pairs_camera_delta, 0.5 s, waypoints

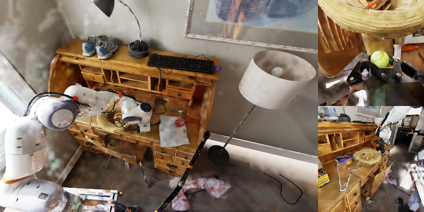R -137 178 1144, -20 52 83, 53 -66 54, 62. Camera 1028, 0 -66 -75

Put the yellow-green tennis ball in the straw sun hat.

position x=-4 y=-18 z=-34 rotation rx=-1.0 ry=-0.9 rz=+1.2 grip=-40
